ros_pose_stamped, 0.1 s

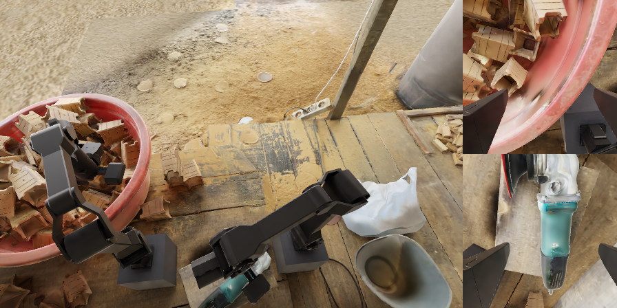R -76 -39 262, 0 -1 -100, -85 -53 1, 86. L 196 359 347, 7 4 -100, -11 -99 -4, 86. Camera -192 -24 1009, 56 -4 -83, -10 -99 -2
right_pose: {position: {x: -0.0757, y: -0.0392, z: 0.2618}, orientation: {x: 0.874, y: -0.486, z: 0.002, w: 0.007}}
right_gripper: {position: 0.0860}
left_pose: {position: {x: 0.1960, y: 0.3593, z: 0.3472}, orientation: {x: -0.998, y: 0.055, z: -0.036, w: 0.020}}
left_gripper: {position: 0.0858}

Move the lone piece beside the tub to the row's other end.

right_pose: {position: {x: -0.0759, y: -0.0391, z: 0.2618}, orientation: {x: 0.874, y: -0.487, z: 0.002, w: 0.007}}
left_pose: {position: {x: 0.2034, y: 0.2931, z: 0.3501}, orientation: {x: -0.972, y: 0.231, z: -0.048, w: 0.018}}
left_gripper: {position: 0.0860}
